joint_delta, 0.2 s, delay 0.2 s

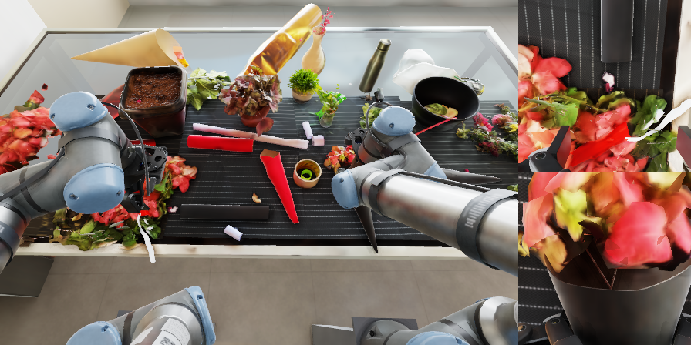R joints -69 -100 -128 -41 90 12, 454 -277 22, 0 0 -100, 14 -99 0, 70. L joints -67 -72 -132 -66 90 112, 354 315 143, 0 0 -100, -100 -1 0, 88. Camera 74 9 744, 50 2 -86, 3 -100 -1

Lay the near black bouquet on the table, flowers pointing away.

R500527517452501500517 L500500500500500500499
